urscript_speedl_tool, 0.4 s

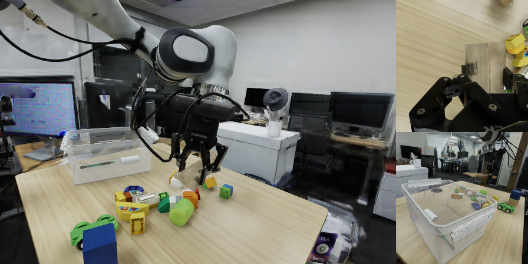R -5 217 419, -16 97 -20, -92 -8 37, 52. Camera 371, 1 24 97, 100 -5 0

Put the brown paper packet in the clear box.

speedl(in_tool([-0.035, 0.266, -0.045, -0.07, -0.01, 0.40]), a=5)
rq_move(218)
